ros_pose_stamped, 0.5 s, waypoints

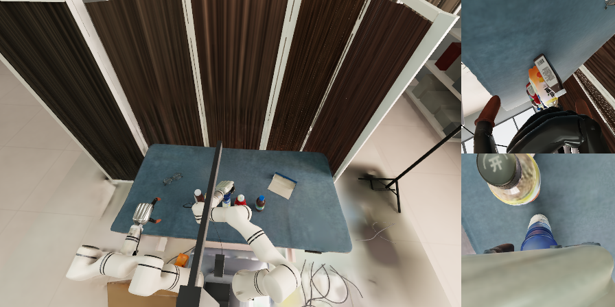R 453 -2 172, 0 1 -100, 96 -28 -1, 68, tips -5 91 127, -13 145 139, -22 88 97, -31 92 71, -55 89 70. L 340 373 167, 41 -71 -57, 88 15 46, 100, tips 28 65 139, 35 157 145, 43 80 90, 57 86 78, 70 89 63. Camera -99 -56 1264, 62 3 -78, 6 -100 0
right_pose: {position: {x: 0.4530, y: -0.0023, z: 0.1718}, orientation: {x: -0.800, y: -0.600, z: -0.003, w: 0.006}}
right_gripper: {position: 0.0679}
right_thumb: {thumb_x: -0.0047, thumb_y: 0.0910, thumb_z: 0.1272}
right_index: {index_x: -0.0132, index_y: 0.1450, index_z: 0.1391}
right_middle: {middle_x: -0.0223, middle_y: 0.0881, middle_z: 0.0974}
right_ring: {ring_x: -0.0307, ring_y: 0.0919, ring_z: 0.0713}
right_little: {little_x: -0.0546, little_y: 0.0887, little_z: 0.0704}
left_pose: {position: {x: 0.3400, y: 0.3734, z: 0.1673}, orientation: {x: 0.645, y: 0.607, z: -0.105, w: 0.453}}
left_gripper: {position: 0.1000}
left_thumb: {thumb_x: 0.0281, thumb_y: 0.0653, thumb_z: 0.1393}
left_index: {index_x: 0.0355, index_y: 0.1571, index_z: 0.1448}
left_middle: {middle_x: 0.0432, middle_y: 0.0802, middle_z: 0.0898}
left_ring: {ring_x: 0.0574, ring_y: 0.0856, ring_z: 0.0783}
left_little: {little_x: 0.0695, little_y: 0.0891, little_z: 0.0627}

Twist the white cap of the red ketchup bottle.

right_pose: {position: {x: 0.4526, y: -0.0475, z: 0.1984}, orientation: {x: -0.611, y: -0.791, z: 0.000, w: 0.003}}
right_gripper: {position: 0.0737}
